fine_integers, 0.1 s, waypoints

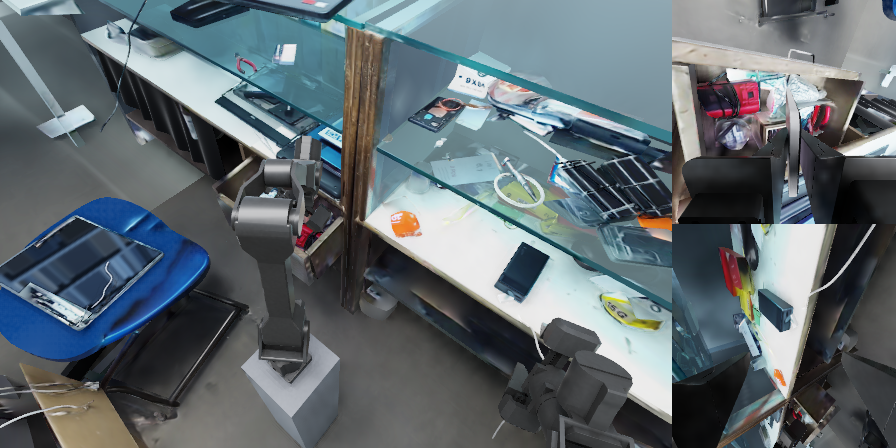R 256 -114 521, 77 31 -55, -56 -9 -83, 84. L 270 482 425, 13 51 -85, -20 86 48, 6. Camera -118 4 1126, 47 39 -79, 64 -77 0
25577,-11438,52067,-17599,13559,-5986,8368,26964,48174,42530,-2374,28512,7619,615

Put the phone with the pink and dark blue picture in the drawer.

25557,-11456,52049,-17512,13532,-5921,8600,27893,53181,38173,-6938,28921,7267,0
